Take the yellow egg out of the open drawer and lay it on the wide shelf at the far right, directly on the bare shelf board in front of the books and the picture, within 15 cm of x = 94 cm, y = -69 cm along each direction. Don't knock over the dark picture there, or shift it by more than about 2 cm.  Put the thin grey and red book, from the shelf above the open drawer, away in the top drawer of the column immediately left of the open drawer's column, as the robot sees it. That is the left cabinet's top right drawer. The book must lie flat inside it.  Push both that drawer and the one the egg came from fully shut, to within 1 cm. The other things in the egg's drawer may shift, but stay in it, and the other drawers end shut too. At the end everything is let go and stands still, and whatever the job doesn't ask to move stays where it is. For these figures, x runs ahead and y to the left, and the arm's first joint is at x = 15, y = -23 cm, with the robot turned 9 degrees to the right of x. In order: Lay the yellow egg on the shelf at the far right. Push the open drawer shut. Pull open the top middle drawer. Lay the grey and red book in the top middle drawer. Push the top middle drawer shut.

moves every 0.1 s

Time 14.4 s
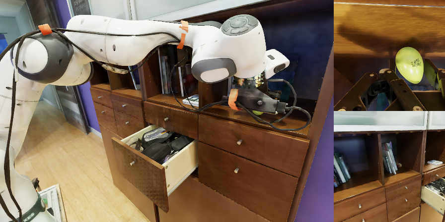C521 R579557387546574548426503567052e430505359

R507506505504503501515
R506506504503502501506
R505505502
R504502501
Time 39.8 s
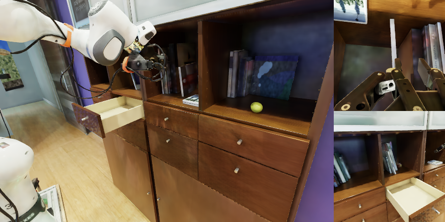C521 R495523439548561563418505558031e379481322

R529500505500501496500
R526500505500501496500
R524501505499501497500
R524501504499501497500
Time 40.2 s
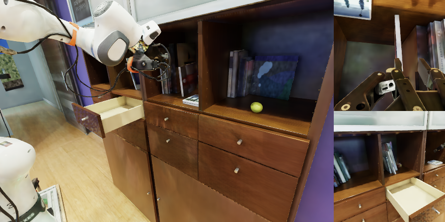C521 R499523440549560564418506557031e382481323

R524500503499501497500
R523500503499501497500
R520501503499501497500
R517501503499501497500
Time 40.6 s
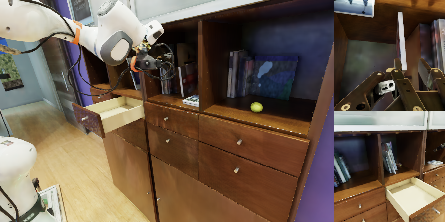C521 R502522440548559564418506557031e383481324

R515502503499501497500
R514502502499502497500
R514502502499502497500
R514502502499502497500
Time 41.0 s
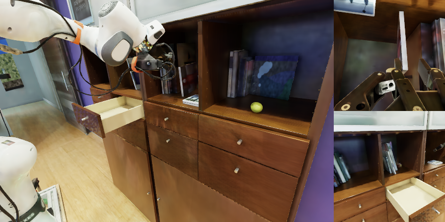C521 R503522440549559565418506557031e384481325

R512502502498502498500
R509501502
R505500501
R502499500
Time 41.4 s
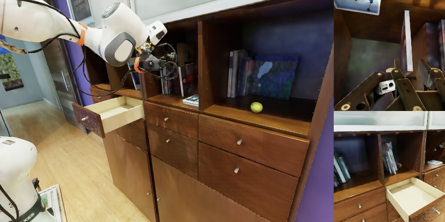C521 R505523441551559563419509558031e385481328

hold
R499499498
R498500498
R498500498
R498500498
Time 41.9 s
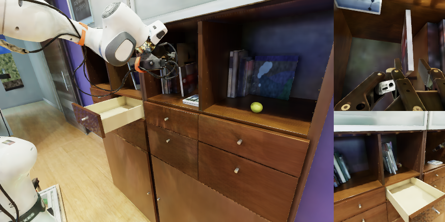C521 R506523441551559563419510558031e385481328

R498500499
R498500499
R498500499
R498500499
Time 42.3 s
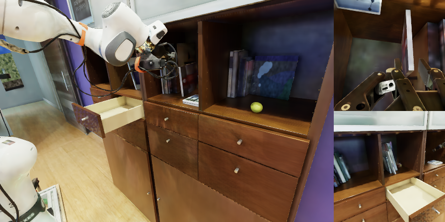C521 R506523441551559563419509558031e385481328

R500507506
R503514514
R506523524
R510529532
